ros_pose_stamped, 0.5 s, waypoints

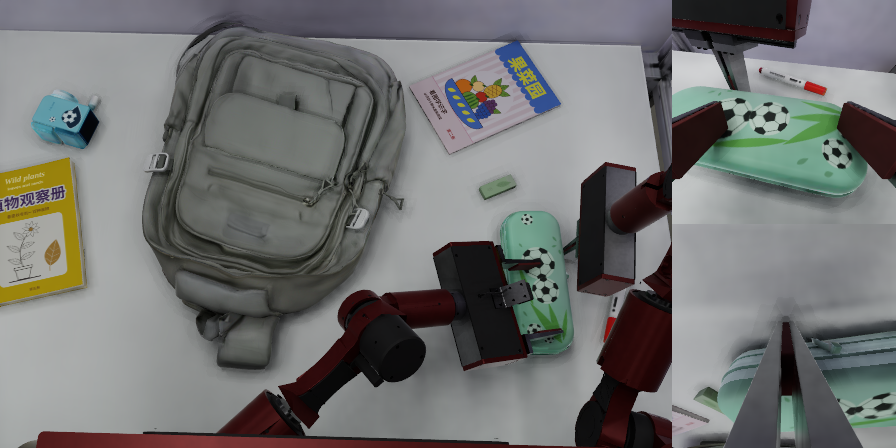R 387 -346 21, 2 10 -100, -99 13 -1, 0. L 307 -282 57, 20 -87 -45, -97 -23 0, 92. Camera 73 -7 969, 35 1 -94, 3 -100 0
right_pose: {position: {x: 0.3872, y: -0.3465, z: 0.0207}, orientation: {x: -0.659, y: 0.751, z: 0.029, w: 0.040}}
right_gripper: {position: 0.0000}
left_pose: {position: {x: 0.3073, y: -0.2825, z: 0.0575}, orientation: {x: 0.667, y: -0.530, z: 0.410, w: 0.325}}
left_gripper: {position: 0.0920}

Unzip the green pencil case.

right_pose: {position: {x: 0.3634, y: -0.3463, z: 0.0212}, orientation: {x: -0.662, y: 0.748, z: 0.030, w: 0.040}}
left_pose: {position: {x: 0.3054, y: -0.2813, z: 0.0532}, orientation: {x: 0.672, y: -0.536, z: 0.397, w: 0.321}}
left_gripper: {position: 0.0917}
